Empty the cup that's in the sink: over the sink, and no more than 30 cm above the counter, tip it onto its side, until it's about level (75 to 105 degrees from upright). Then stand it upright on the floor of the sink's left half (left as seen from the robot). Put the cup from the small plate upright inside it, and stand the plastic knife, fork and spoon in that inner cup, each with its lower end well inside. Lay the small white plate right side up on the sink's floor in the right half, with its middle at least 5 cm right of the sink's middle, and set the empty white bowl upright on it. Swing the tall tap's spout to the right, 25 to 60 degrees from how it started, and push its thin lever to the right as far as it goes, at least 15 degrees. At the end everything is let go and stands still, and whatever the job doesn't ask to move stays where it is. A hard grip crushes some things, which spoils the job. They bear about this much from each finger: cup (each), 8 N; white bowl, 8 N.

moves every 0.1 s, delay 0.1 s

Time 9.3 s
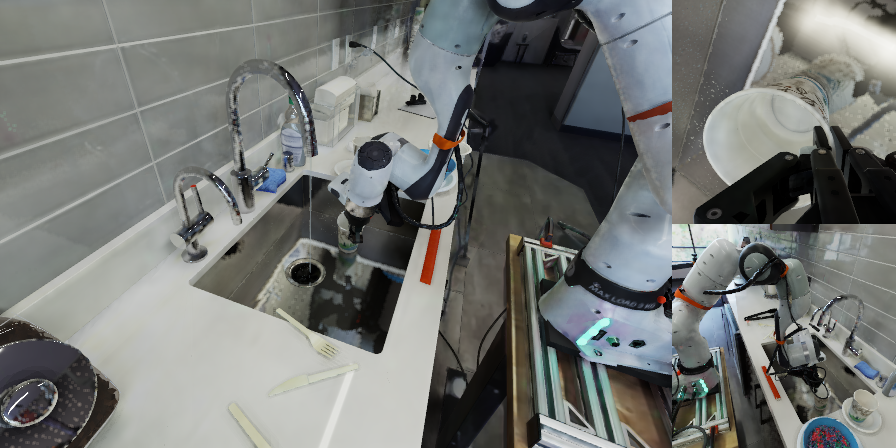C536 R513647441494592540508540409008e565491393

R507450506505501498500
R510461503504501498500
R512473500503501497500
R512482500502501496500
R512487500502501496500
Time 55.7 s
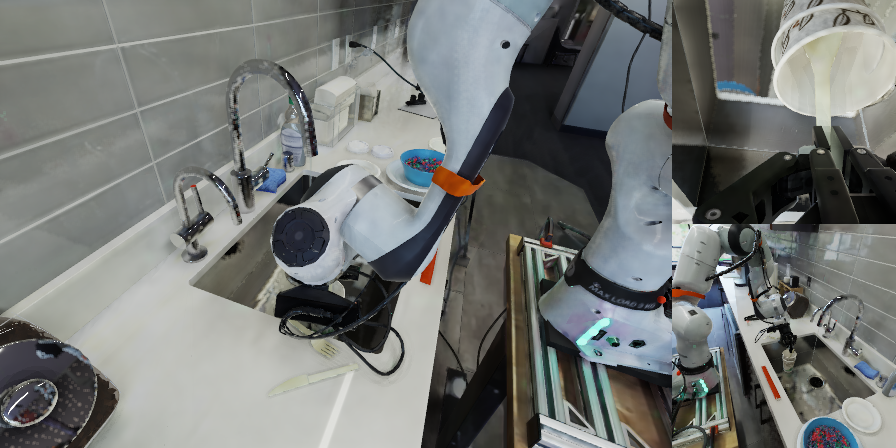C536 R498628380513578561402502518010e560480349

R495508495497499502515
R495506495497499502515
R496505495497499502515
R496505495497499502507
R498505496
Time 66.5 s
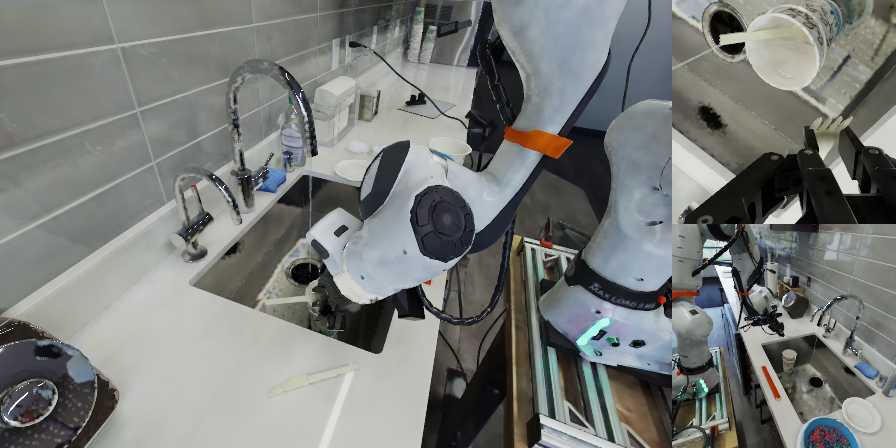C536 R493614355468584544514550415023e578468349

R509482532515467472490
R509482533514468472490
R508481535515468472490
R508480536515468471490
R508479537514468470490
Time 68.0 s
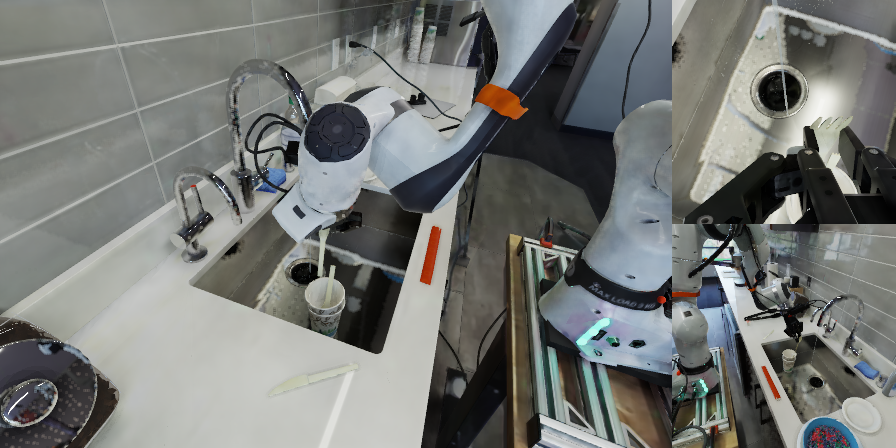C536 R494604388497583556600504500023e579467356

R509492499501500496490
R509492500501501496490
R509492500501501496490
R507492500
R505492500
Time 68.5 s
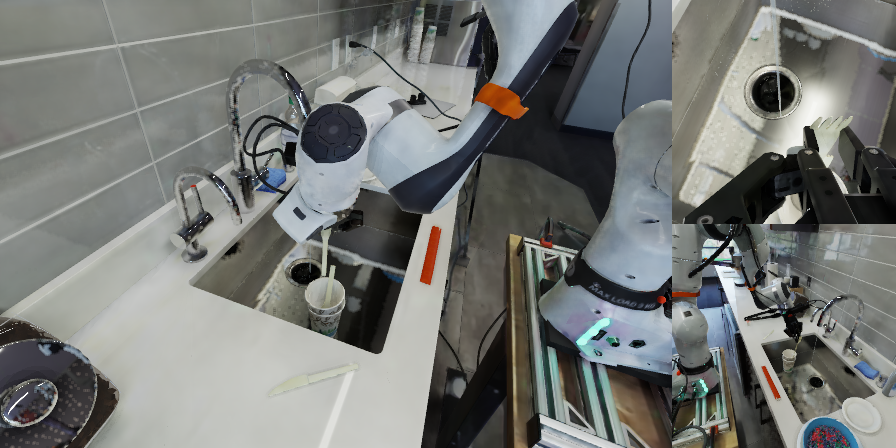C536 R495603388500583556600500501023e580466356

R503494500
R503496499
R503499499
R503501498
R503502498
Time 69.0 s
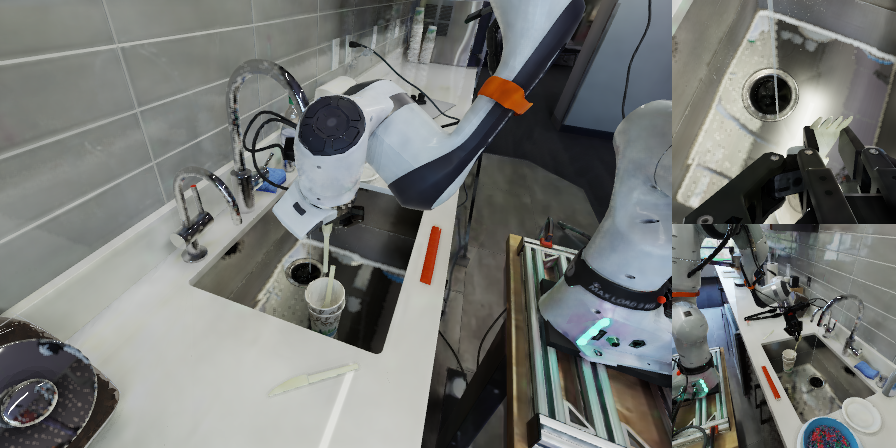C536 R496602389500582557600499501023e581466356

R502501498
hold
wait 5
R499507498
R499513495
R499525492
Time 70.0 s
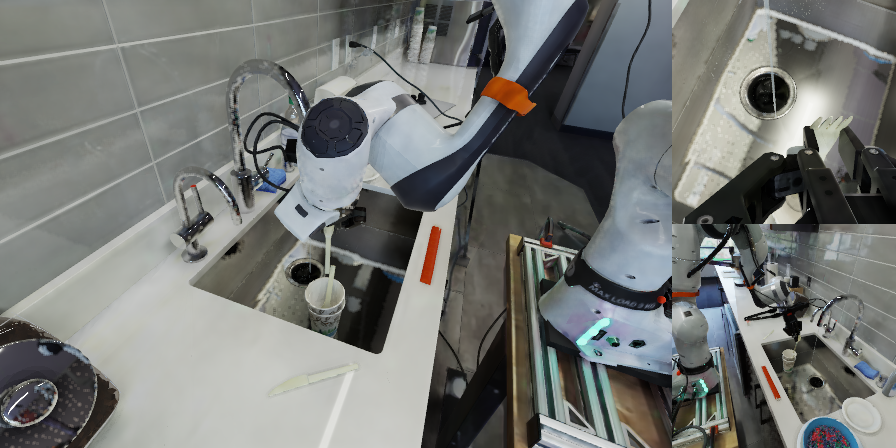C536 R496602388500582557600499501023e580466355

R497536489
R495545488
R493551487
R489553487
R487554488
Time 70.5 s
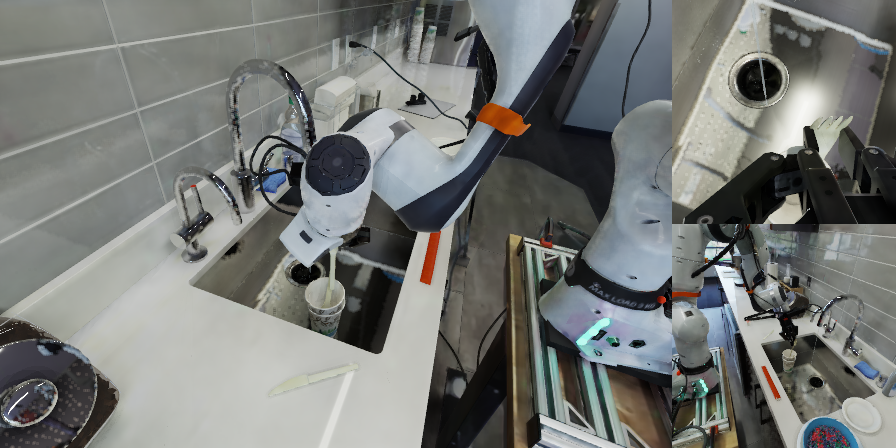C536 R499613383502582557600498499023e574470354

R485549489499499503490
R485544491499499503490
R486536493499499503490
R486530495
R487522497
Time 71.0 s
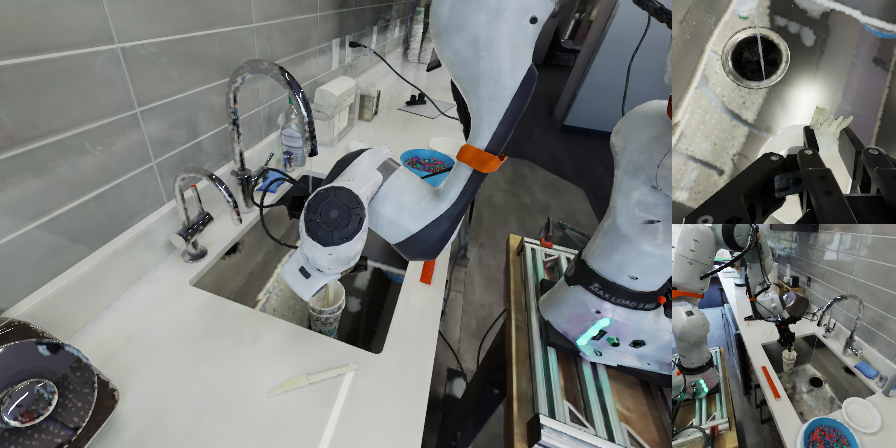C536 R499625379502582557600498499023e566475353

R487516498
R488512499499498502517
R488511500499498502517
R489511500499498502517
R490511500499498502510
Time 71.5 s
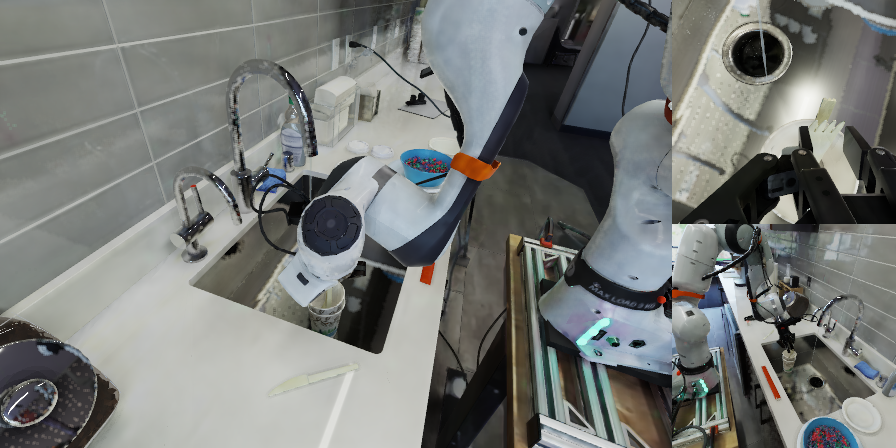C536 R498627379502582557600499499039e564477353

R492510500
R495508500
R497505499
R498501499
hold
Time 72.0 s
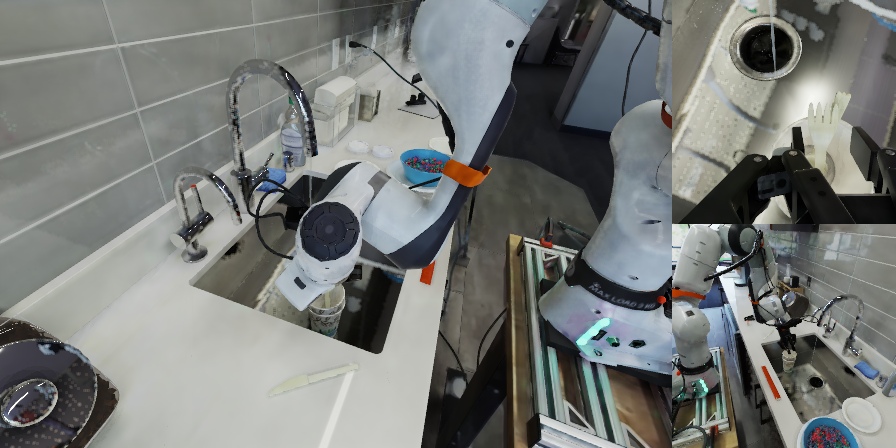C536 R496630379500583556600500501040e562479353

R500497500
R501498500
R502498500
R502498500
R502498500
R502498500
R502498500
R502498500
R502498500
R502498500
R502498500
R502498500
R501498500
hold
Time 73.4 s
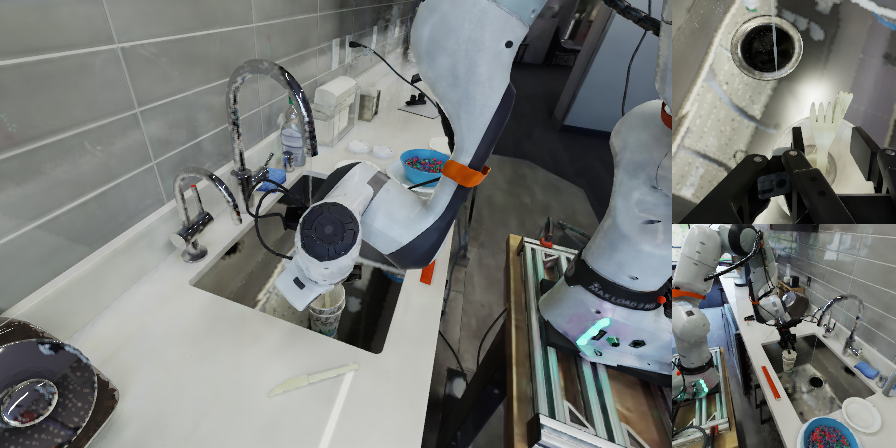C536 R496630379500583556600500501040e562479353

hold
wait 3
R500492494
R500484489
R501470474497505502500
R502459463495510504500
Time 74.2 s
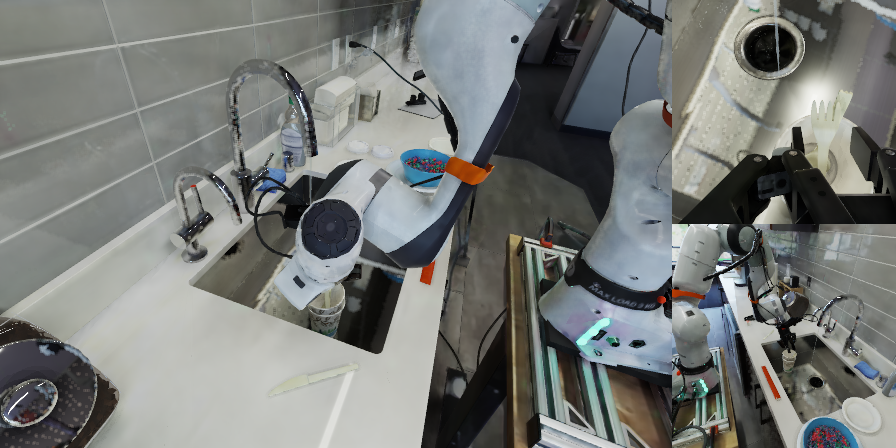C536 R495627376498583555600502500040e565477353

R505456452489518507500
R508457447484525510500
R511465448481530513500
R512473450478533515500
R513483453476533516500
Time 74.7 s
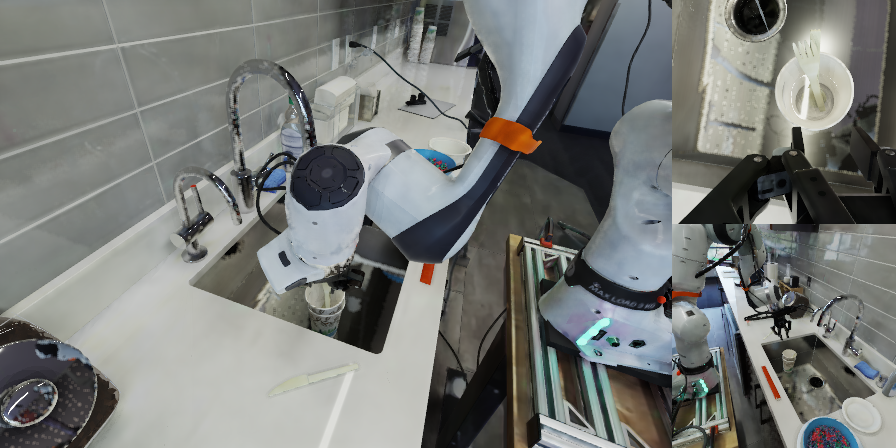C536 R495613356499592538594514470040e575469351

R514489456475533516500
R514494459475533516500
R515496460474533517500
R516500461474533517500
R518503462474532517500
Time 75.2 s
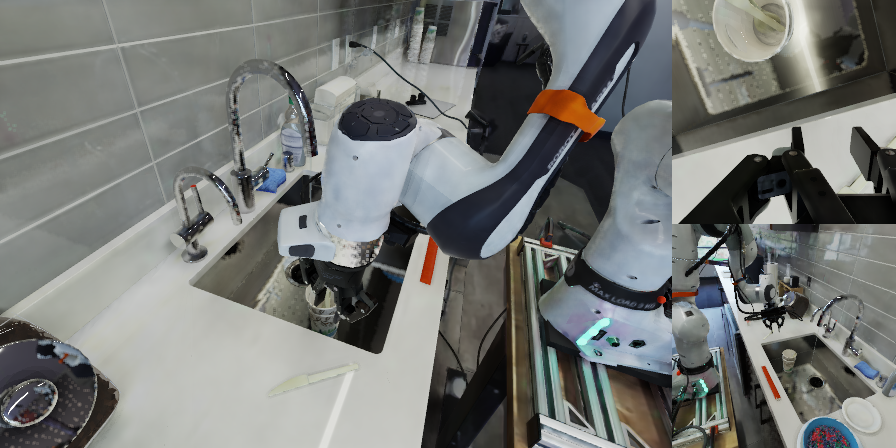C536 R498610339487599509570516430040e584464351

R519508466475530517500
R520513469475529516500
R517515478480523513500
R513518483484518509500
R505516490491511505500
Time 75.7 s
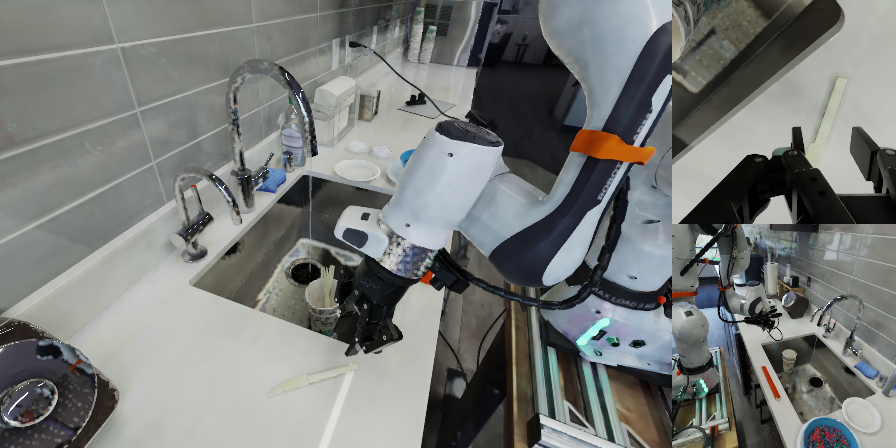C536 R506613327466593488541503409040e585464351

R499513496495506502500
R495510500498503501500
R494507501
R494507501
R495507501
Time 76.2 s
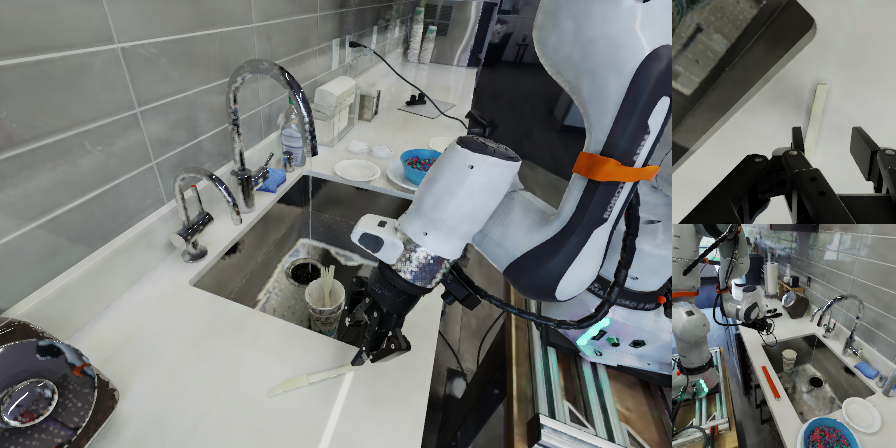C536 R507615326463592486537500407040e581465350

R495507500
R495505500
R495503500
R497501500
hold
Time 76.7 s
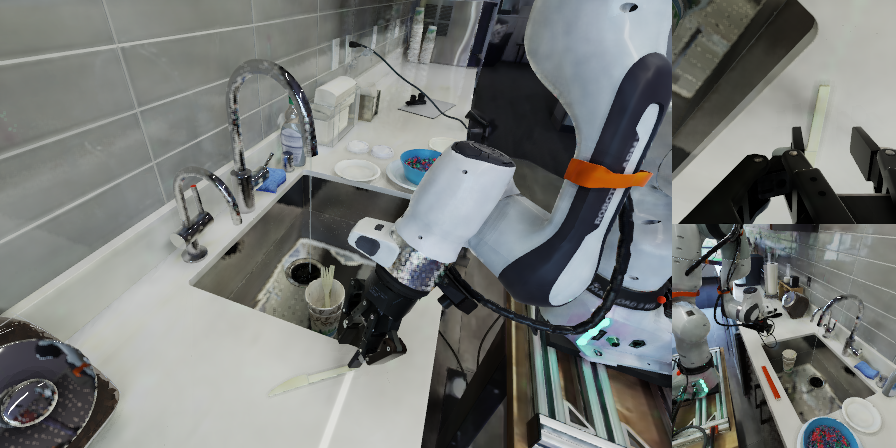C536 R506616326463592486535499406040e579467350

hold
hold
hold
hold
R500507500500502500500
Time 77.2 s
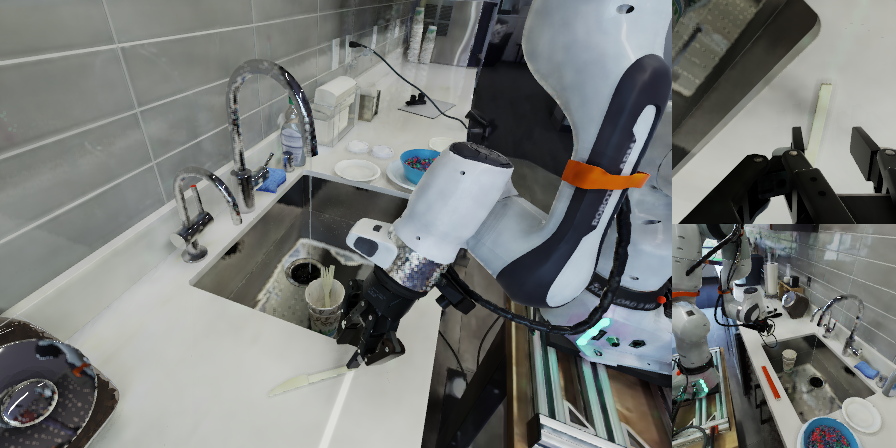C536 R505616326463592486536500407040e578467350

R499515499
R498521497500502499500
R496526496
R493524497
R492521497
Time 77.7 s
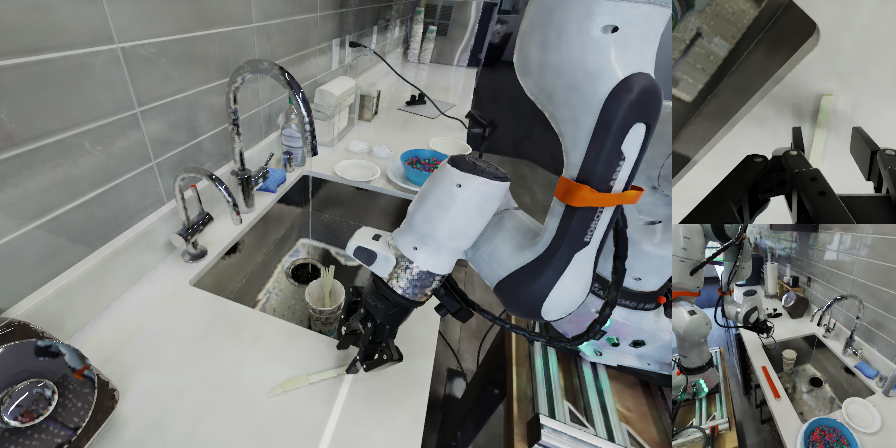C536 R505622326463592487534500406040e574470348

R492517498
R493514497
R495510498
R496506498
R497503498
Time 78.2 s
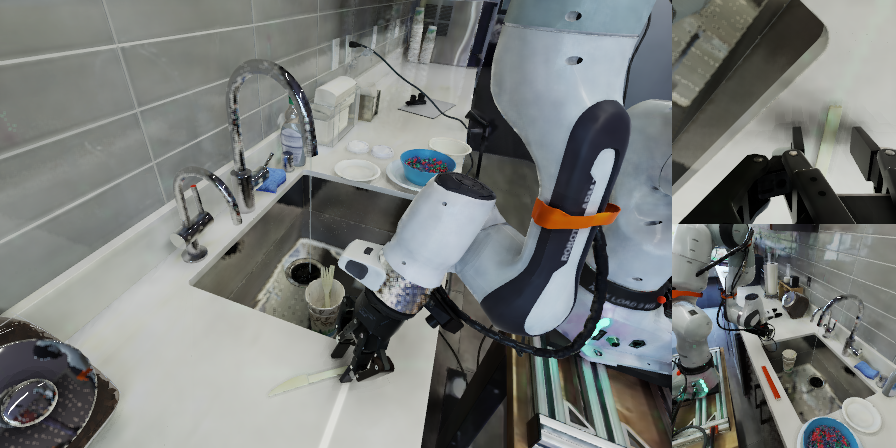C536 R503626325464592487534500406040e569474347

R499502499
R499502499
R500502499
R500502499
R500502499
R500502499
R500502499
R500502499
R501502499
R501502500
R501502500500501500461
R501502500500501500461
R501503499500500500463
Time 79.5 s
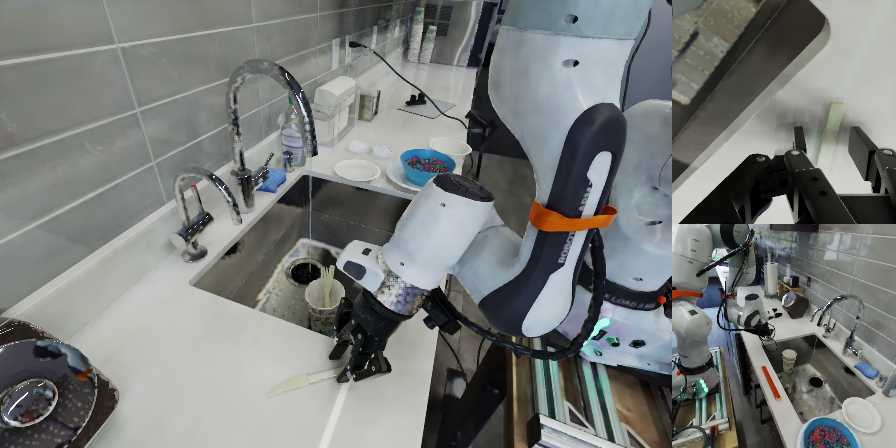C536 R502626326462592487533500406028e568474347

R503503498500500499473
R504504498500499499483
R504504498500499499492
R504504498500499499492
R504504498500499499492
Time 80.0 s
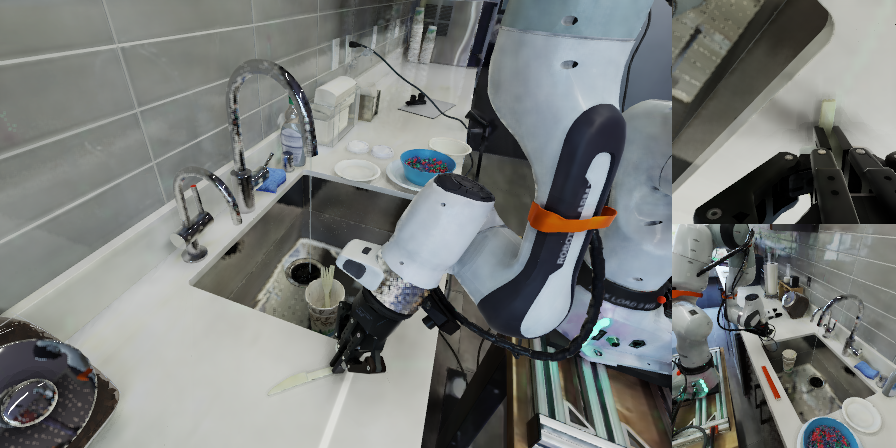C536 R502626326462592487533500406008e570472347

R504504498
R504504498
R504504498
R504504498
R504504498
R504504498
R504504498
R504504498
R504504498
R504504498
R504504498
R504504498
R504504498
R504504498
R504504498
R504504498
R504504498
R504494498
R504485498
R500467508505495495492
R496449519510491492492
R491435537517484487492
R486427554523480484492
R487431568527477482492
R488439573528476481492
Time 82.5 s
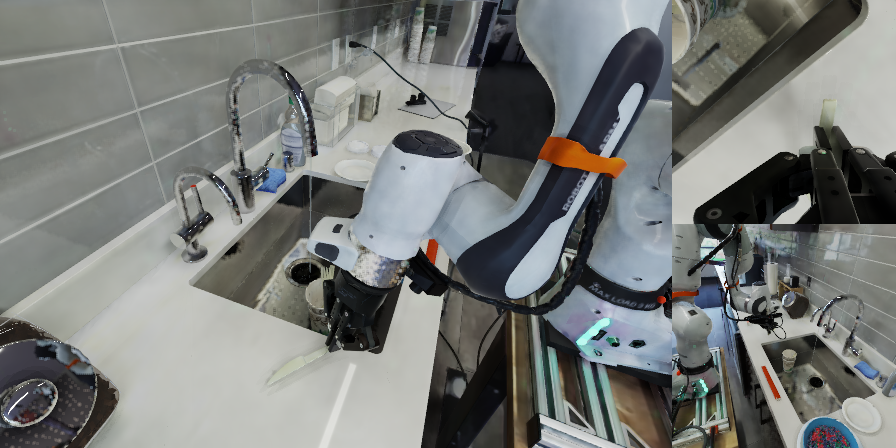C536 R499612335481598500552510415008e581466349

R492452573528476480492
R494462572529477478492
R496471573529478477492
R495476574529478476492
R497483575529479476492
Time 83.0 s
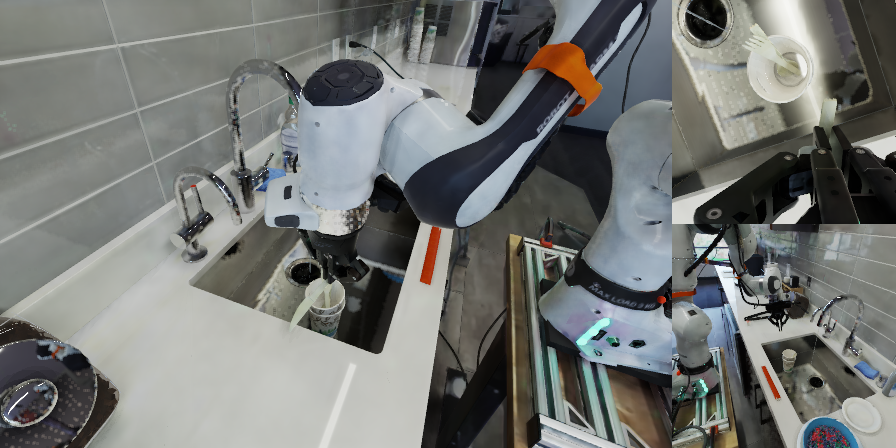C536 R498601358504595532579516441008e585464351

R498488576529480475492
R501495574528483475492
R504499570527485476492
R503502556522489481492
R501502542517492486492
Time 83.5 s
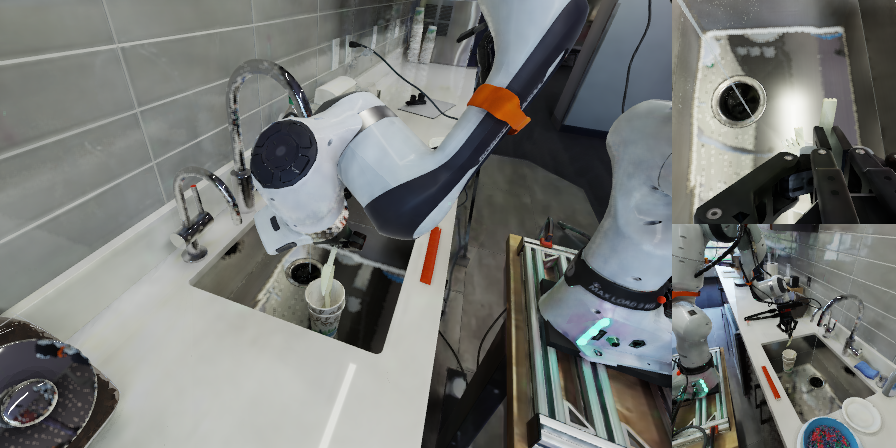C536 R501604381521575562594503465008e574470350

R498495527512496493492
R495487519508498497492
R494481515506500500492
R494477514505500501492
R495477514505500502492
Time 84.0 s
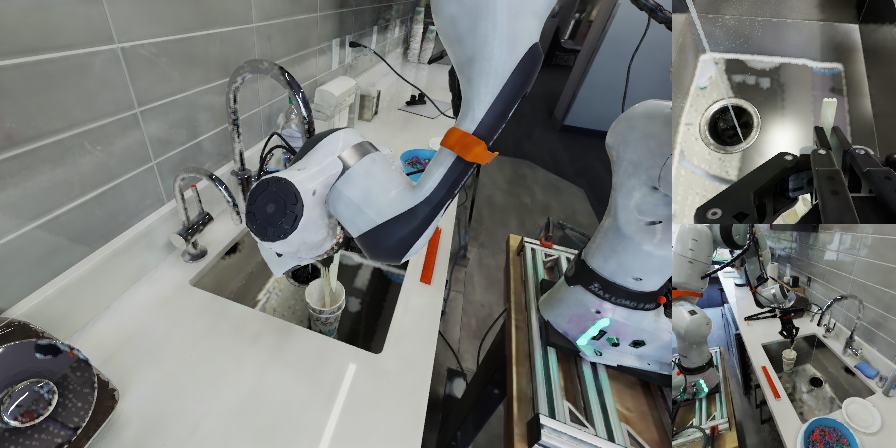C536 R502608384524570568595498469008e567474349

R496478513504500502492
R498481510503501502492
R500485506
R501490503
R502495501
